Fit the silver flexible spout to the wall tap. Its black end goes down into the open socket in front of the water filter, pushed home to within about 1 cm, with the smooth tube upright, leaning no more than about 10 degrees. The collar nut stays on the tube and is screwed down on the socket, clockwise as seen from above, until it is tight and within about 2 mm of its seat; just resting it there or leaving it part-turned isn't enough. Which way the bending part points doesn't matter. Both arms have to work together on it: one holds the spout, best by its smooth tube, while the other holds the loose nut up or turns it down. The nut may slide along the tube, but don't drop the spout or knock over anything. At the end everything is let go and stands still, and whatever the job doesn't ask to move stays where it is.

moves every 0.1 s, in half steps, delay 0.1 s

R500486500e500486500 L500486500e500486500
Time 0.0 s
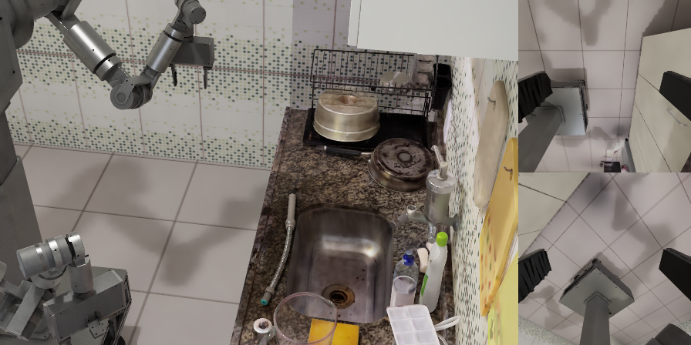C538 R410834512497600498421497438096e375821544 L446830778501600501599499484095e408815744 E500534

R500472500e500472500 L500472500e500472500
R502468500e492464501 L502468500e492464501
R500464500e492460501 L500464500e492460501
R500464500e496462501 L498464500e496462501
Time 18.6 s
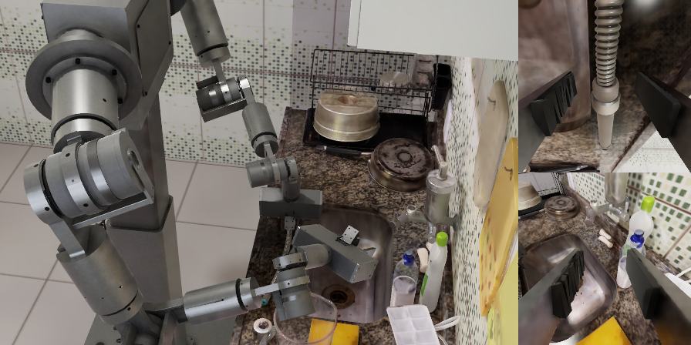C538 R563795551560550562572500431037e446794493 L525857633502595531400499509051e490773682 E500534

hold
hold
hold
L500500500500500500460
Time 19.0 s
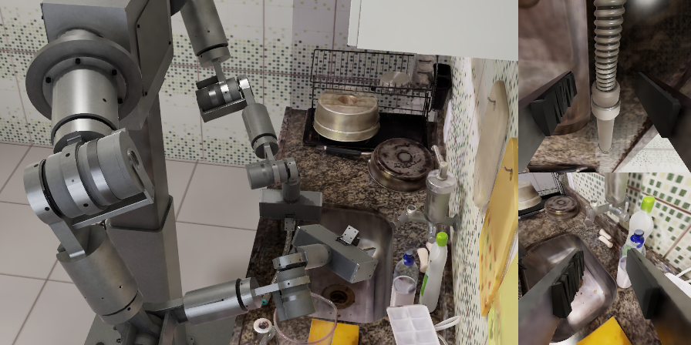C538 R563795551560550562572500431037e446794493 L525858633502595531400499509051e490773681 E500534

L500500500500500500460
L500498500500500500474
L500498500500500500477
L500500500500500500477
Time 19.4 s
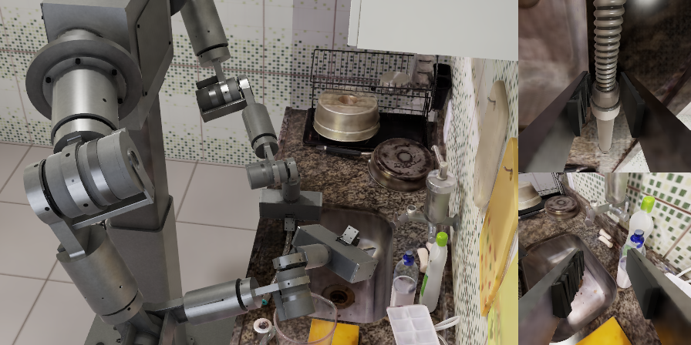C538 R563795551560550562572500431037e446794493 L524858633502595531400499509024e490773681 E500534

L500500500500500500477
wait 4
L500488500
L500478500
L504454499494498499490
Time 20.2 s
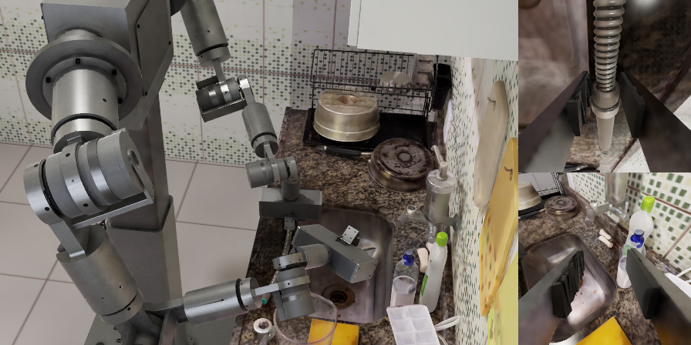C538 R563795551560550562572500431037e446794493 L524856633502595531400499509024e490774682 E500534

L508432499490498497490
L520418499473494498490e525530567
L530404498457492496490e528538587
L536398501453492494490
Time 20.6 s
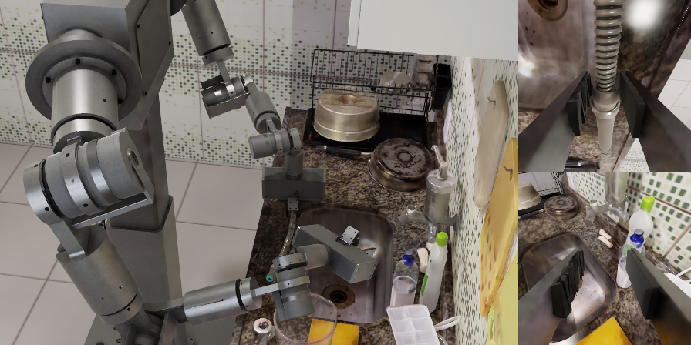C538 R563795551560550562572500431037e446794493 L526843631503598520400501507024e493777689 E500534

L536398497451490495490
L536400499451490495490
L536400499451490495490
L536398499451490495490
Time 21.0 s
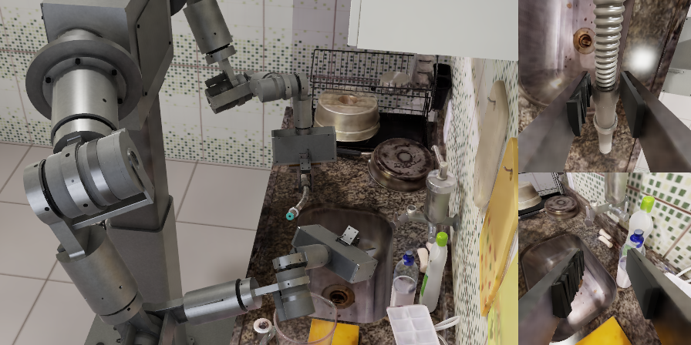C538 R563795551560550562572500431037e446794493 L535818631507597478400507497024e494784706 E500534

L535400501453490494490
L530412500459490496490
L526430500467492496490
L518450500475496497490
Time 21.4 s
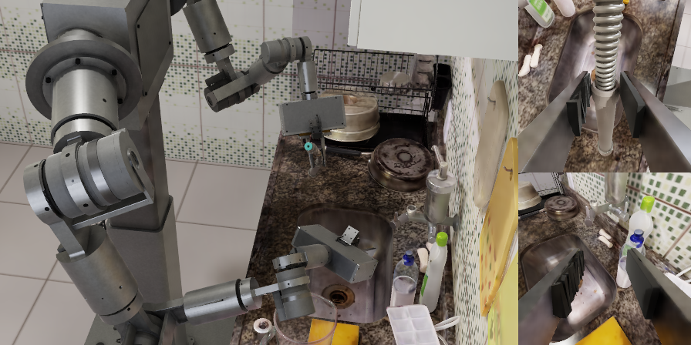C538 R563795551560550562572500431037e446794493 L542797630513584448401508487024e492787713 E500534

L510470501486498500490
L506486501494498501490e489502491
L502496502e488500489
hold
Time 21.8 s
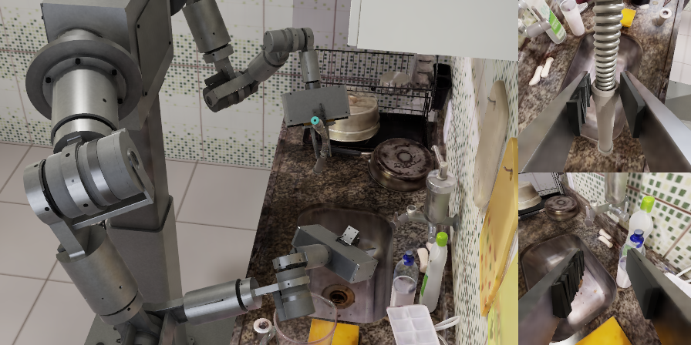C538 R563795551560550562572500431037e446794493 L544792630515579441401507485024e491788714 E500534

hold
B502504500
B503508500
B504513500
B505517500
B505520500
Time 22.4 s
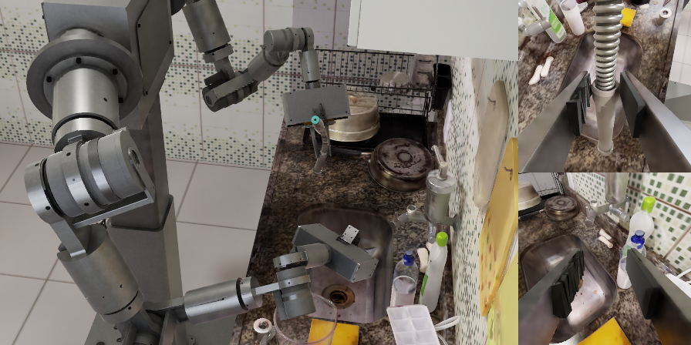C538 R563795552560550562572500431037e446794494 L545792631515579440401507485024e491788714 E500534

B506521500
B506521500
B506521500
B505521500
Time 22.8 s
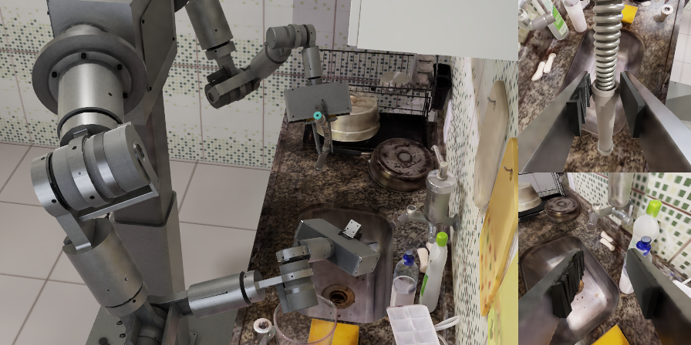C538 R565795555560550562572500431037e448794498 L546792635515579440401507485024e492788718 E500534

B505521500
B505521500
B506521500
B506521500
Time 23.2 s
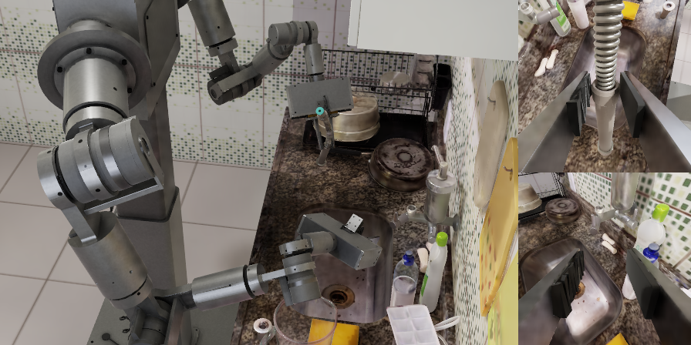C538 R566795561560550562572500431037e450794503 L548792640515579440401507485024e494788723 E500534

B506521500
B505517500
B503512500
B502507500
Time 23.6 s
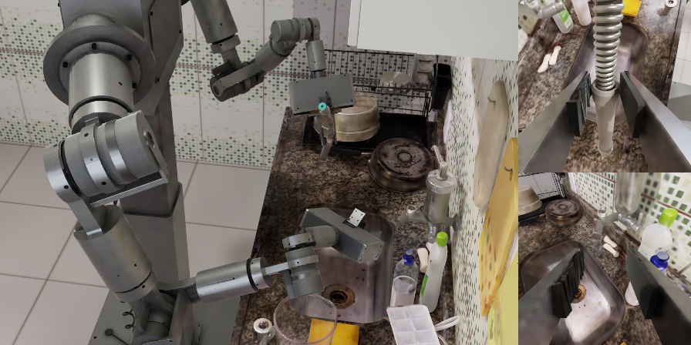C538 R568795565560550562572500431037e451794507 L549792645515579440401507485024e495788727 E500534

hold
hold
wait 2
L509492491496500499490
L520486481492498499490
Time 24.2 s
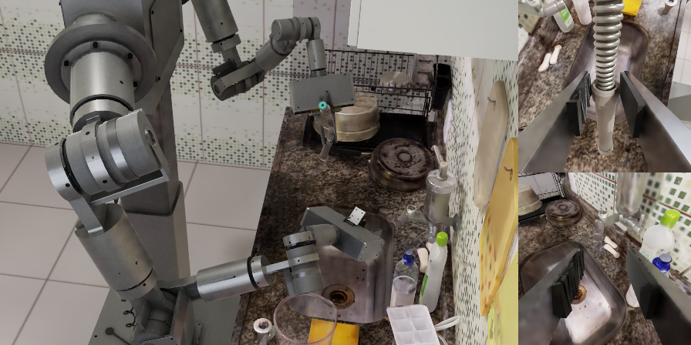C538 R568795566560550562572500431037e451794508 L550791645515579440401507485024e496788728 E500534

L539470464484496498490
L555456448477496497490
L568448438473494496490
L577440429467494496490
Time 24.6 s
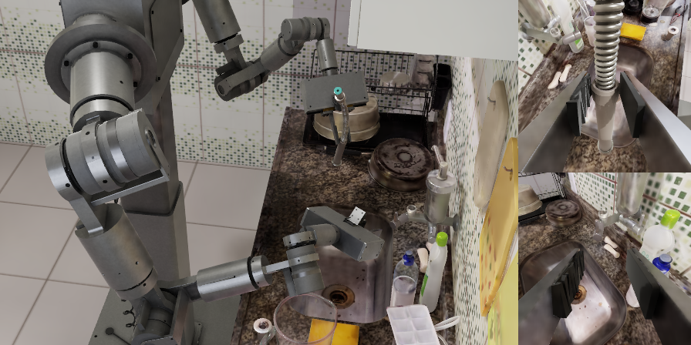C538 R568795566560550562572500431037e452794509 L560784636518569430402507481024e499786725 E500534

R509502509 L579438427467494496490
R517504518502500498500 L581438426467494496490
R527504533505502493500 L579438427467494496490
R534506544507502493500 L577440429467492496490
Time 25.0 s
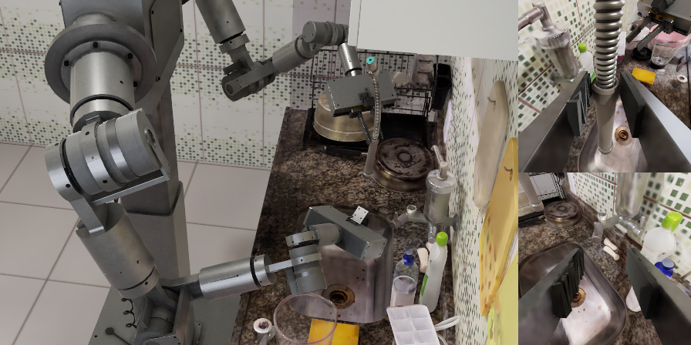C538 R571795568561548563571500430037e453794511 L577771619524548416403504475024e504782718 E500534

R537508549507502495500 L571456432473494498490
R539508549507502493500 L566470434480496499490e541470478
R537506549507502493500 L556490440490498499490e544470486
R537506547507502493500 L547512449
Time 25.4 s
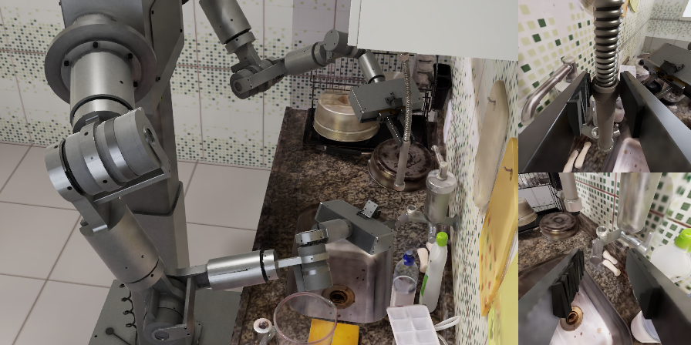C538 R580797578565541564570500429037e455793518 L592763605528532409404500471024e510777712 E500534

R527504537505500495500 L533510463
R518504526504500497500 L521508475
R510500513 L512504486
R501500504 L503498495e509498509
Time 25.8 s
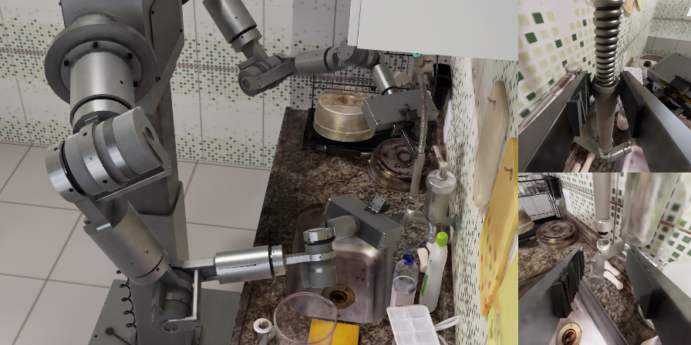C538 R585798585567537565569500428037e457792522 L599765597528532409404501471024e515772709 E500534

Le505500509
hold
hold
hold
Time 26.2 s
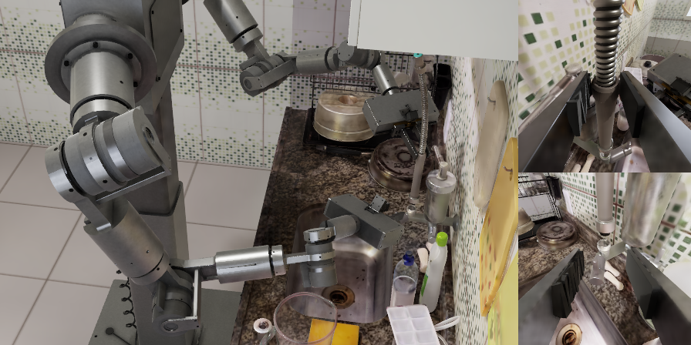C538 R585798585567537565569500428037e457792522 L599765597528532409404501471024e517772710 E500534

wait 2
L501510504
L499520506
L499520504
L500518502
L500516500e504504518
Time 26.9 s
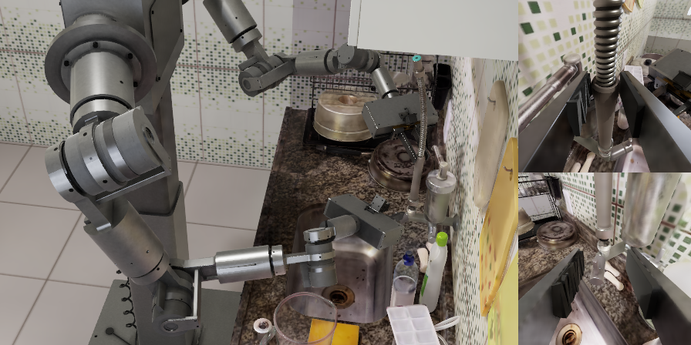C538 R585798585567537565569500428037e457792523 L599768598528532409404501471024e516773711 E500534

L500516500e506504517
L500518502
L500516502
L500514500
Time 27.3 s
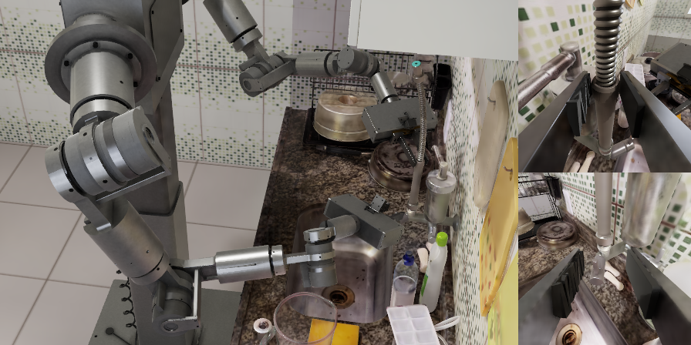C538 R585798585567537565569500428037e457792523 L599772598528531409404501471024e516774713 E500534

L500512500
L500506500
hold
hold
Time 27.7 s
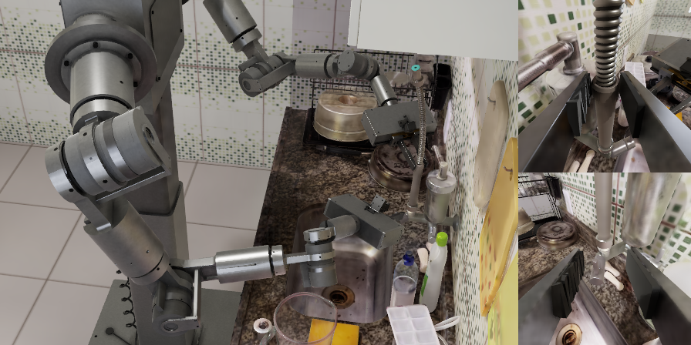C538 R585798585567537565569500428037e458792523 L599774598528532409404501471024e516774713 E500534

hold
R507500507495498505500
R514504512489496510500
R532506526478494519500
R543510536470492528500
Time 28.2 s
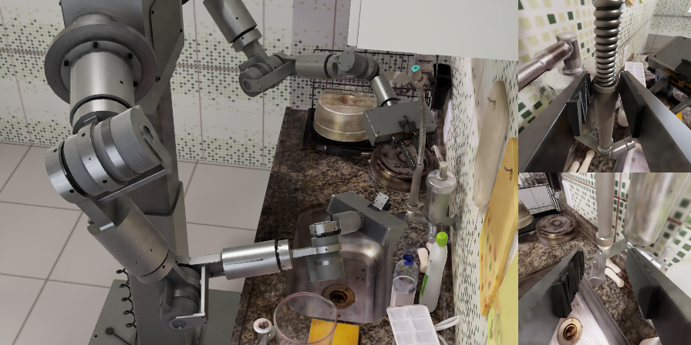C538 R587800587563546563571500430037e463789524 L599774597528532409404501471024e516774713 E500534

R544506536477492521500
R539510535484494514500
R528516528491498507500
R521516523
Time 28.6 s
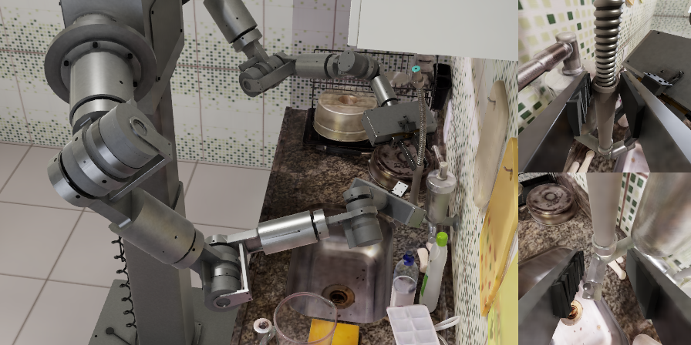C538 R595804595551564557574500433037e482781530 L599774598528532409404501471024e516774713 E500534

R515518518
R512514514
R510510511
R509510509
